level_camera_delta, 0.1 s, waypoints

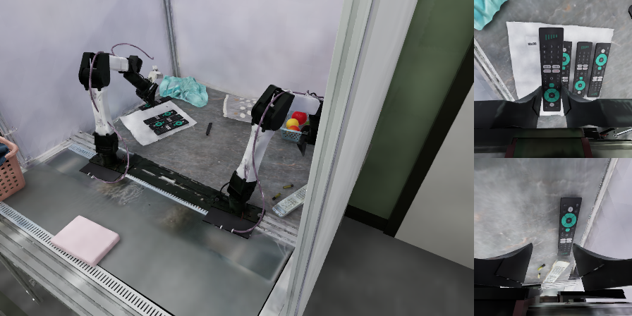R 324 835 1036, 20 96 19, 86 -8 -50, 88. L -443 808 1431, 47 83 31, 63 -7 -77, 44. Camera 902, 0 64 77, 100 0 0

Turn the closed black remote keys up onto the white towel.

R514503490499501501501 L488519512504501507456
